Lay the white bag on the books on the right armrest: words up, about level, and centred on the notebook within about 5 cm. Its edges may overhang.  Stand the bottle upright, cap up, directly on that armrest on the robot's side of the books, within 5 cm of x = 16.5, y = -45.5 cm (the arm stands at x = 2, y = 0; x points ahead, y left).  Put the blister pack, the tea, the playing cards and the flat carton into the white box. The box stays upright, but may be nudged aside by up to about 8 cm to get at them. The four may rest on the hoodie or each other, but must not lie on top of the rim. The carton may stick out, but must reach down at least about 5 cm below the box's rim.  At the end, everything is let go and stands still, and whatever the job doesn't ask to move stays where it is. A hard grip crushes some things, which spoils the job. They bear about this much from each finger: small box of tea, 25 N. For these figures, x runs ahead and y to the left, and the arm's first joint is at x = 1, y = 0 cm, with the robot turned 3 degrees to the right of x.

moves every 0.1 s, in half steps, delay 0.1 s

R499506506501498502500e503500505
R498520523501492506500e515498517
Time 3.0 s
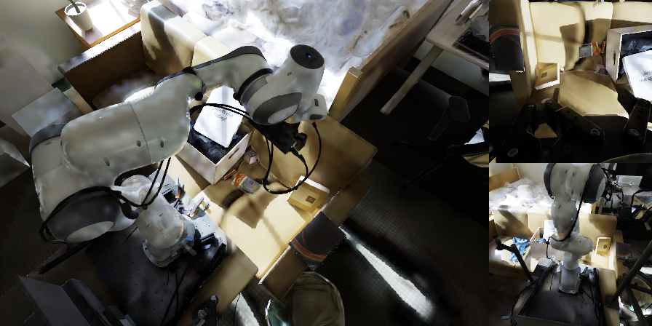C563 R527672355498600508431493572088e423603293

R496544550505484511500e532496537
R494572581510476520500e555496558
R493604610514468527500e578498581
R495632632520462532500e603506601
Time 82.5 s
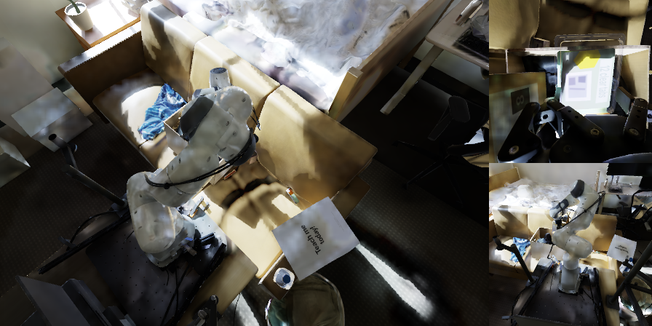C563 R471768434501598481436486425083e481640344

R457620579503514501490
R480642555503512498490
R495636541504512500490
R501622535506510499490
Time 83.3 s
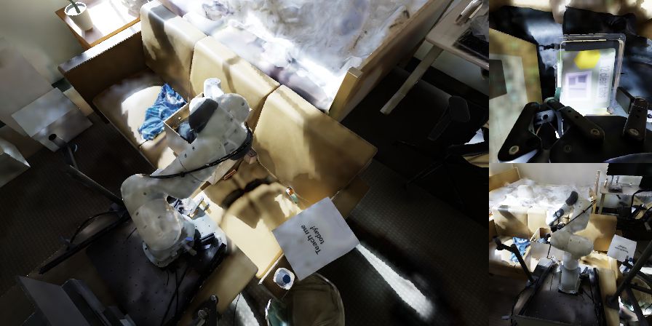C563 R459794442497598480433483428083e480659359

R505536527507506493490
R509530525507506493490
R510524524506506494490
R512520523506506494490
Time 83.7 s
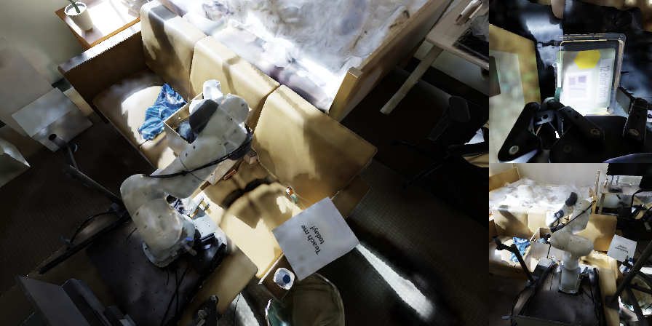C563 R458796443497598481433484427083e480661360

R512520523506506494490
R511520521505506492490
R507520519504506495490
R504514514502504496490
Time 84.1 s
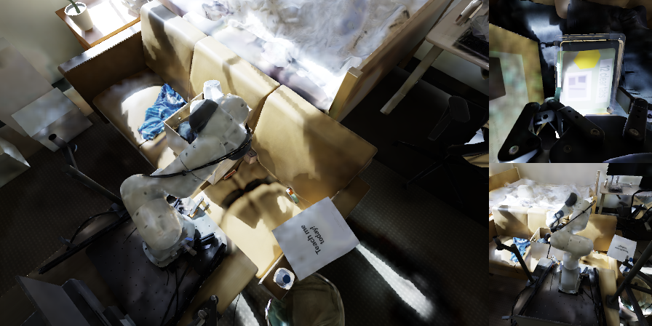C563 R459798444498598482431486429083e479662361

R503508512
R505504508
R505500508
R506498506
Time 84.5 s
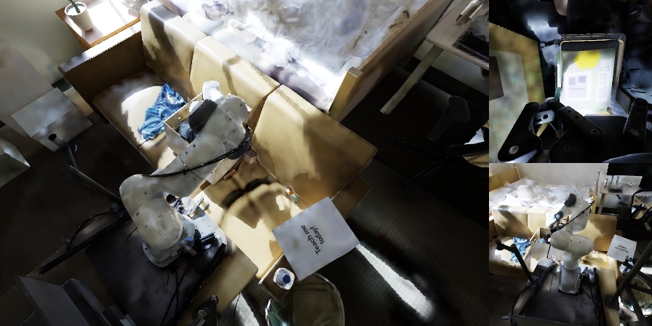C563 R459799445499598482430486430083e479663362

R506498506
R506498506
R506498506503498501514
R506498506503498501505
R506498506503498501505
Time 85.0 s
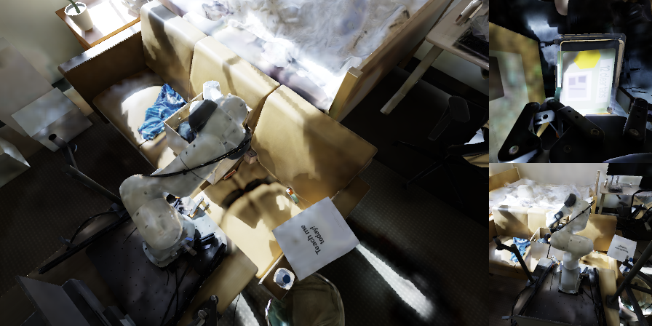C563 R459799445499598482430487430085e479664362

R504498502
R497500492
R493500488
R494500490
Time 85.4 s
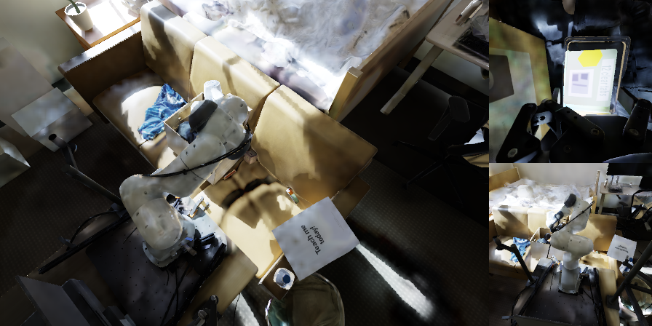C563 R461799447500599484430488430088e479664362

R494498490
R496498490
R496496490
R501472490
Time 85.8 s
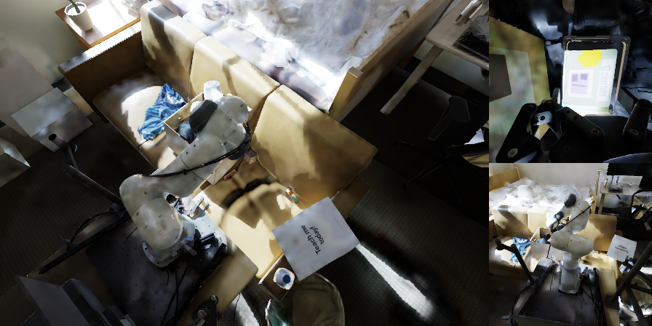C563 R460799447499599484431488429088e479664362

R506448491
R515408491
R523376488
R550370459498516504491
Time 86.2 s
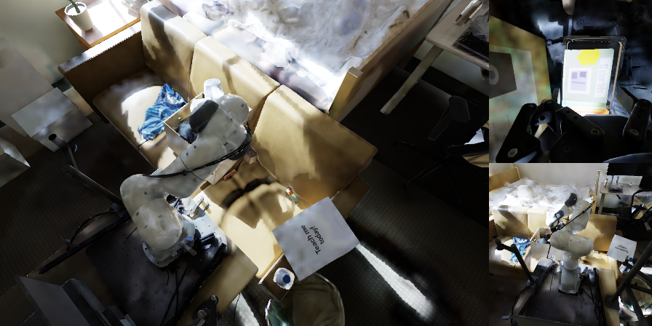C563 R461792448498599484431487429088e480660358

R574380430498528508491
R604422391499548517478
R623460360500562523485
R630490346504574528473
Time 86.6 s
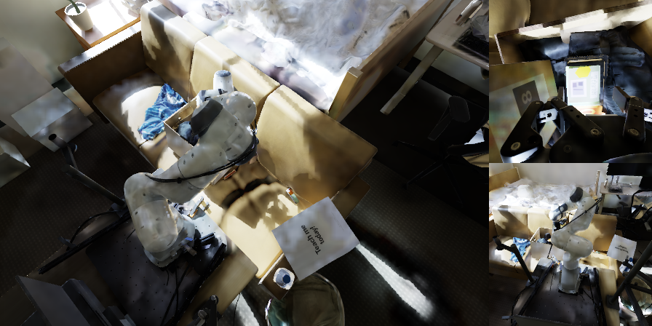C563 R475779438489598485420482443066e487651345

R627502348506580532483
R610514366507582531469
R594522385507582531478
R560554425506582529487
